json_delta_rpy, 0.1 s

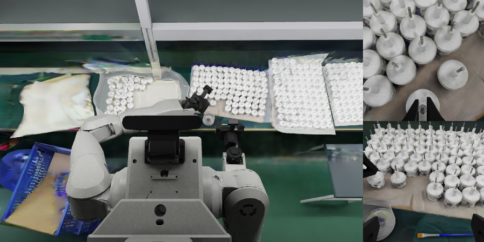R 365 -270 125, 91 -1 -42, -1 -100 0, 89. L 508 -163 59, 48 -42 -77, -67 -75 0, 8. Camera -31 -48 1257, 34 1 -94, -1 -100 -1

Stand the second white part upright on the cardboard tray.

{"left": {"position": {"x": 1.8, "y": 0.8, "z": -1.9}, "grip": 0.00}}
